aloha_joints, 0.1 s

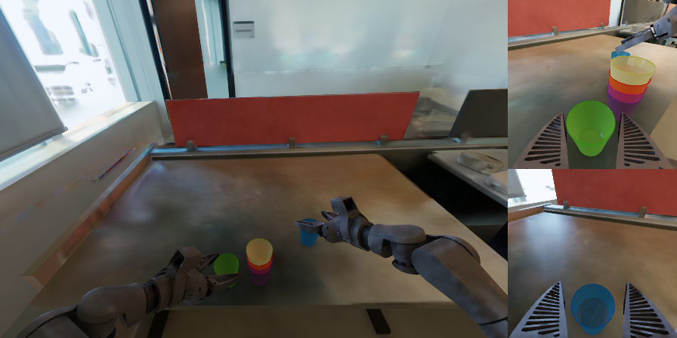R joints -59 -35 -4 -123 33 -49 5, 593 -165 119, 77 37 -53, 43 -90 0, 104. L joints 87 45 -4 -132 -29 29 -17, 434 128 80, 64 -55 -53, -65 -76 0, 95. Base. Camera 50 23 668, 85 2 -52, 1 -100 -2
[1.519, 0.790, -0.069, -2.303, -0.500, 0.501, -0.291, 0.79, -1.022, -0.610, -0.064, -2.153, 0.577, -0.849, 0.083, 0.87, 0.000, 0.000, 0.000]

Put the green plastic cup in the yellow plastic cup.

[1.514, 0.790, -0.062, -2.290, -0.494, 0.488, -0.294, 0.69, -1.022, -0.610, -0.064, -2.153, 0.577, -0.849, 0.083, 0.88, 0.000, 0.000, 0.000]
